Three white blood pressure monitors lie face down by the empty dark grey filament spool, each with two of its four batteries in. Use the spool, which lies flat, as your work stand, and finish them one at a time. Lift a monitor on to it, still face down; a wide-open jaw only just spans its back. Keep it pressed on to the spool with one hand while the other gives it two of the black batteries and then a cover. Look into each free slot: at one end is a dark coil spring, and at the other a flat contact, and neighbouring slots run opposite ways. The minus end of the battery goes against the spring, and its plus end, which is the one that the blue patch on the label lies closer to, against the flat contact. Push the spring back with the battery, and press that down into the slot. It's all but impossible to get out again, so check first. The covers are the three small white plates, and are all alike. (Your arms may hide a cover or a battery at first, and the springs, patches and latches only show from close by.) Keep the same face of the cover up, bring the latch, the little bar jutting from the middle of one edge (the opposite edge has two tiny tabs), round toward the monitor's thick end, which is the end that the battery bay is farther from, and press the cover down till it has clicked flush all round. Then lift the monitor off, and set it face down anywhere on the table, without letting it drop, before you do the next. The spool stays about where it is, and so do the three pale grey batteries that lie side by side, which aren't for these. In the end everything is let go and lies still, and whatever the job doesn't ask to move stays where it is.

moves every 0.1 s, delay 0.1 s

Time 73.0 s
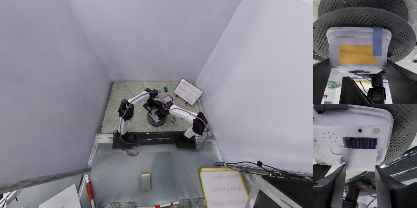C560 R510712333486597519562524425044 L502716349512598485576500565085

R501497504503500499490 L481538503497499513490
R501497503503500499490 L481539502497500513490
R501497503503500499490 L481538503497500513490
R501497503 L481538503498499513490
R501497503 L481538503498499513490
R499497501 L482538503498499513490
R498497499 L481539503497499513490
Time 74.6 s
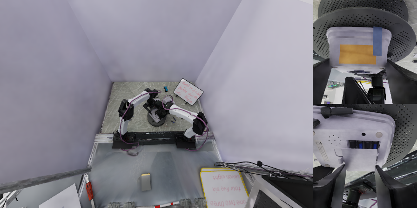C560 R511712334488597523562525425044 L502716349512598485576500565085

L481539502497500513490
L481538502497500513490
L481538503498499513490
R502501500498500500490 L481538503497499513490
R503502500497500501490 L481539503498499513490
R503503501497500500490 L481538503497499513490
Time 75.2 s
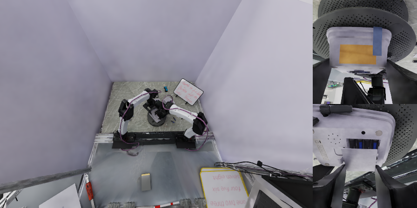C560 R510712334487597521562525425044 L502716349512598485576500565085

R503505501 L481538503497499513490
R504506502498500498490 L481538502497499513490
R504507503498500498490 L481538503498499513490
R504508503498500498490 L482538503498499513490
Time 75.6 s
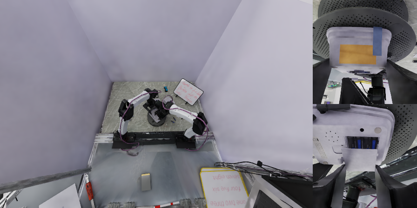C560 R510712333486597520562524425044 L502716349512598485576500565085

R504509503498500497490 L481538503498499513490
R504510503498500497490 L481538502497500513490
R504511503498500497490 L481538502497500513490
R504511503498500497490 L481538502497499513490
R504511503498500497490 L481538503497499513490
R504511503498500497490 L481539503498499513490
R504511503498500497490 L481538503498499513490
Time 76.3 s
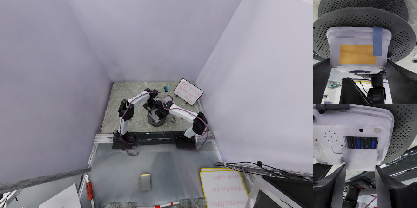C560 R510712333486597519562524425044 L502716349512598485576500565085

R503509503498500497490 L482539503498499513490
R502507501 L481538502497499513490
R500504499 L481538502497499513490
L481538502497499513490
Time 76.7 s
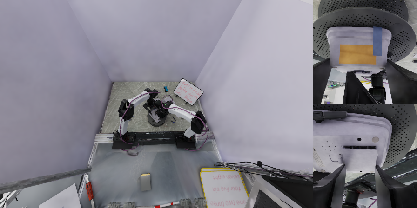C560 R511714334489598517562521424044 L502716349512598485576500565085

L481538502497500513490
R499500499500500500514 L481538502497500513490
R499500499500500500512 L481538502497499513490
R499500500500500500510 L481538503498499513490
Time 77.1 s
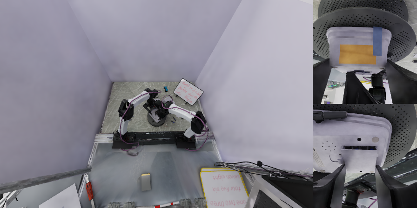C560 R511714334489598517562520424050 L502716349512598485576500565085

L482538503498499513490
L481538503498499513490
L481538502497499513490
R499492500502500503500 L481538502497500513490
R499485501504500504500 L481538502497500513490
R502484504503500505500 L481538503497499513490
R506484507503500505500 L481538503498499513490
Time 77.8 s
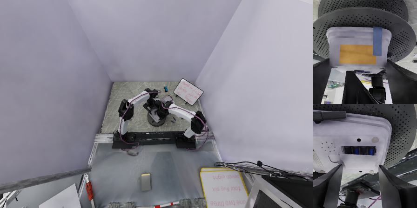C560 R511714334489598517562521424056 L502716349512598485576500565085

R509486510502500505500 L481538503498499513490
R511489513501500504500 L482538503498499513490
R508491509501500503460 L481538502497499513490
R504492505502499502460 L481539502497499513490
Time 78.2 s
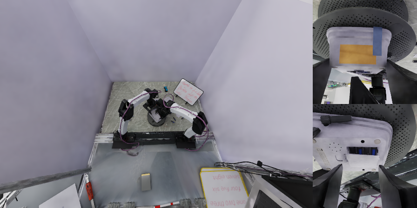C560 R513712336486597518561523424051 L502716349512598485576500565085

R501492501502499502466 L481538502497500513490
R501493501502499502493 L481538502497500513490
R501492501502499502500 L481538503497499513490
R501492501502500502500 L481538503498499513490
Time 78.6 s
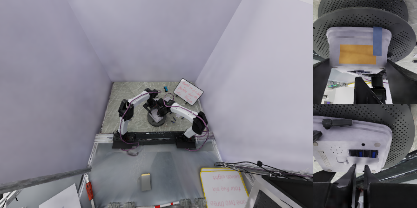C560 R514712337486597518562523425012 L502716349512598485576500565085

R501493501 L482538503498499513490
R501495501 L482538503498499513490
R501502501499500500500 L481538503497499513490
R501509501498500498500 L481539503497499513490
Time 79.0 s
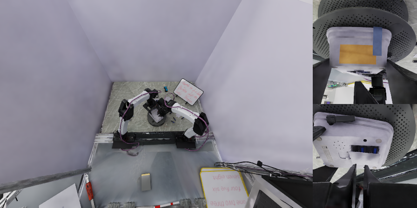C560 R514710337484597519562525425011 L502716349512598485576500565085

R501512501497500497500 L481538502497500513490
R500515501496500496500 L481538503498500513490
R500517500496500496500 L481538503498499513490
R500517500496500496500 L482538503498499513490
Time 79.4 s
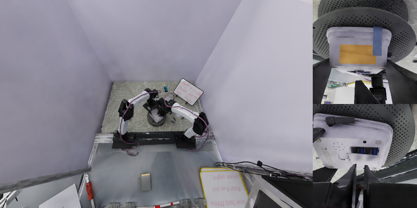C560 R514711337485597518562524425011 L502716349512598485576500565085

R500515500496500496500 L481538503497499513490
R500515500497500496500 L481539502497499513490
R505521499496501494500 L481538502497499513490
R509524499497501492500 L481538503498499513490
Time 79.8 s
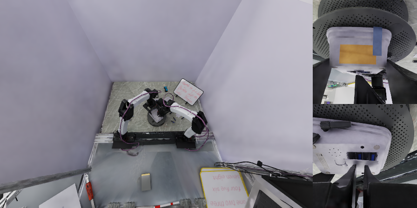C560 R514713337487598516563521425011 L502716349512598485576500565085

R512527498497501491500 L481538503497499513490
R512527498497501491500 L481538503497499513490
R515530498497502490500 L481538502497500513490
R517532497496502489500 L481538503498500513490
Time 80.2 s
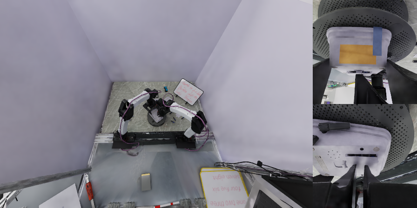C560 R514714337487598516563520425011 L502716349512598485576500565085

R519533497496502488500 L482538503498499513490
R519533497496502488500 L482538503498499513490
R521535496496502487500 L481538503498499513490
R522537496496502486500 L481538503497499513490
R524539496496502485500 L481538502497500513490
R524539496496502485500 L481538502497500513490
R524539496496502485500 L481538503498499513490
R524539496496502485500 L482538503498499513490
R524539496496502485500 L482538503498499513490
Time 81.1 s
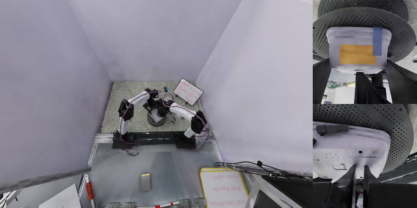C560 R514715337487598516563520425011 L502716349512598485576500565085

R524539496496502485500 L481538503497499513490
R524539496495502485500 L481538502497500513490
R524539496495502485500 L481538502497500513490
R524539496495502485500 L481538503498499513490
R525541495495502484500 L482538503498499513490
R527544495495502483500 L482538503498499513490
R528545495495502482500 L481538503497499513490
R530547494494502481500 L481539502497500513490
R532548494494502480500 L481538503497500513490
R532547494494502480500 L481538503498499513490
R532547494495502481500 L481538503498499513490
R532547494495502481500 L482538503498499513490
R532546494495502481500 L481538503497499513490
R531545495495502481500 L481538502497499513490
R531545495495502481500 L481538502497500513490
R531545495495502481500 L481538503498499513490
R531545494495502481500 L481538503498499513490
R531545494495502481500 L481538503498499513490
R531545494495502481500 L481538502497499513490
R531548495495502481500 L481538502497499513490
R531550495495502481500 L481538502497499513490
R532553496495502481500 L481538502497500513490
R532555496495502481500 L481539503497499513490
R532557496495502480500 L481538503498499513490
R532558496495502480500 L481538503498499513490
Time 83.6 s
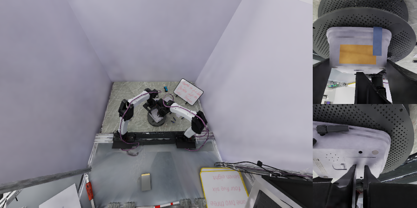C560 R514715337486598516563521425011 L502716349512598485576500565085

R532559496495502480500 L481538503498499513490
R532561496495502480500 L481538502497499513490
R532561496495502480500 L481538502497499513490
R532562497495503480500 L481538502497500513490
R532563497495503479500 L481538502497499513490
R532563497495503479500 L481538503497499513490
R532564497495503479500 L481538503498499513490
R532564497495503479500 L481538503498499513490
R532565497495503479500 L481538503498499513490
R532565497495503479500 L481538502497499513490
R533566497495503479500 L481538502497499513490
R533566497495503479500 L481538502497499513490
R533566497495503479500 L481538502497499513490
R533566497495503479500 L481538503497499513490
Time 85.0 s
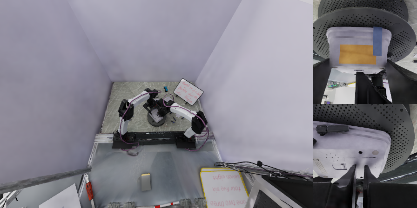C560 R514715337485598516563521425011 L502716349512598485576500565085

R533566497495503479500 L481538503498499513490
R532566497495503479500 L481538503498500513490
R533566497495503479500 L481539503498499513490
R533566497495503479500 L481539503497499513490
R533566497496503479500 L481538502497499513490
R500500500500500500500 L481538502497499513490
L481538502497499513490
R501502500 L481538502497499513490
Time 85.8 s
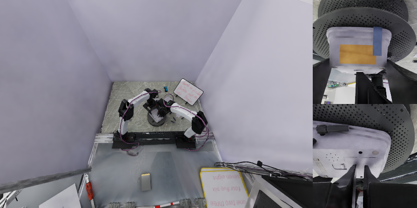C560 R514715337485598515562522425011 L502716349512598485576500565085

R502507499 L481538502497499513490
R502507499 L481538503497499513490
R502504499 L481538503498499513490
R503501498 L481539503498499513490
R503499498 L481539503498499513490
R503496498 L481538502497499513490
R504497496500501498500 L481538502497499513490
R505498494501501499500 L481538502497499513490
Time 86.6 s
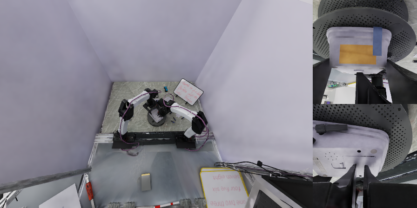C560 R515715337485598515563521425011 L502716349512598485576500565085

R505500494 L481538502497499513490
R507500492502502499488 L481538502497499513490
R509504491502502498488 L481538502497499513490
R509506492502503497494 L481538502497499513490
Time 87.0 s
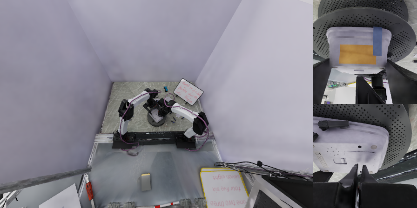C560 R515713336484597516562523425003 L502716349512598485576500565085

R506508494501502497500 L481539503497499513490
R503508497501502497500 L481538503498499513490
R503509498500502497500 L481538503498500513490
R503509498500502497500 L481538503498499513490
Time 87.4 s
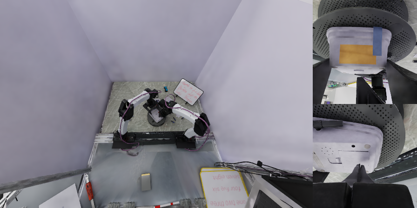C560 R516713335484597517562523425000 L502716349512598485576500565085

R503508498500502497500 L481538502497499513490
R503508498500502497500 L481538502497499513490
R503508498500502497500 L481538502497499513490
R502508498500501497500 L481538502497499513490
R501506500 L481539502497499513490
R500503501 L481538503498499513490
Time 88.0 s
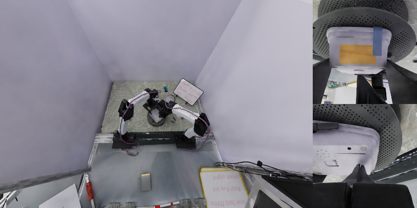C560 R517714334486598517562521424000 L502716349512598485576500565085

R500503501 L481538503498499513490
R500502501 L481538502497499513490
L481538502497499513490
L481538502497499513490
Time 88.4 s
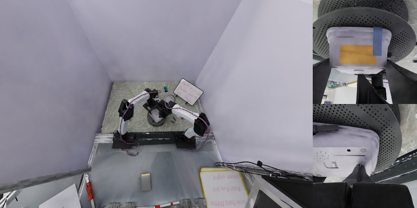C560 R517715334487598517561521424000 L502716349512598485576500565085

L481538502497499513490
L481538502497499513490
L481538502497499513490
R498500499 L481539503498499513490
R496500499500499501500 L481538503498499513490
R497502499 L481538503498499513490
R497504499499500500500 L481538502497499513490
R494505508503501502500 L481538502497499513490
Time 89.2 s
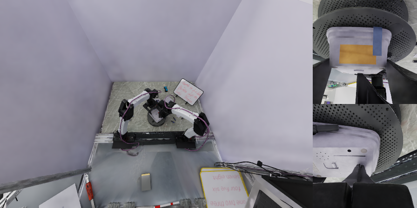C560 R517715334487598517562521424000 L502716349512598485576500565085

R489505516506503504500 L481538502497499513490
R489503516507503504500 L481538502497500513490
R490503516507503504500 L481538502497499513490
R495511514505503501500 L481538502497499513490
R500517513505503498500 L481538503498499513490
